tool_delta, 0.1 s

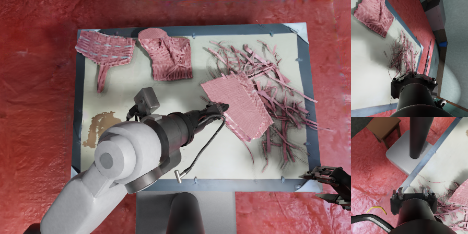R 331 547 -119, -20 97 -16, -65 0 76, 60. L 109 499 87, 67 66 36, 58 -76 31, 4. Camera 698, -5 99 12, 100 5 0

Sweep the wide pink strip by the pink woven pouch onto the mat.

R500500500500500500501 L500490495493501499496
